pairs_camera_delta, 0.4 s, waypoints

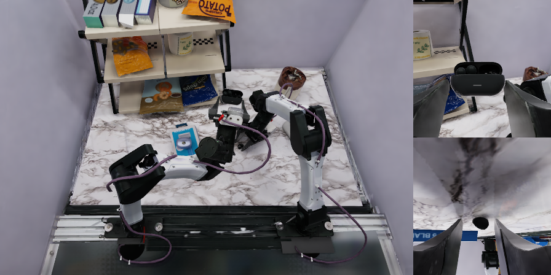R 150 30 1082, -30 65 69, 58 70 -41, 42. L 79 -116 819, 16 -98 13, 99 15 -7, 69. Camera 959, 1 -50 -86

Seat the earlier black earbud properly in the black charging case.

R: position x=+0 y=+0 z=+0 rotation rx=+0.1 ry=+0.1 rz=+0.0 grip=-6 | L: position x=+0 y=+0 z=+0 rotation rx=+0.0 ry=+0.1 rz=+0.0 grip=-41
